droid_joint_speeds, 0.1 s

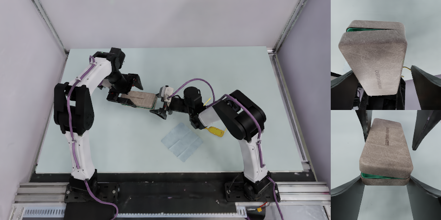R joints 35 121 53 60 -38 -19, 360 70 93, 27 96 -11, 94 -24 25, 67. L joints -13 120 99 -65 13 -85, 390 150 105, 2 -24 -97, 95 -29 9, 87. Camera -177 0 950, 51 2 -86, 0 -100 -2

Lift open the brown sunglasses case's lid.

[-0.01, 0.01, 0.00, 0.00, -0.02, 0.00, 0.70, 0.00, 0.01, -0.01, 0.00, 0.01, 0.00, 0.00]
